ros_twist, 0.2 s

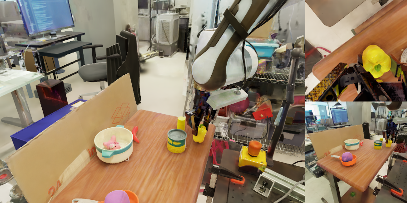R 435 -217 47, 1 0 -100, 53 85 1, 46. Camera 318 422 486, 38 -80 -46, -90 -43 0

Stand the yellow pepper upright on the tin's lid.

twist: {linear: {x: -0.024, y: 0.011, z: 0.058}, angular: {x: 0.01, y: 0.01, z: 0.01}}
gripper: {position: 0.007}
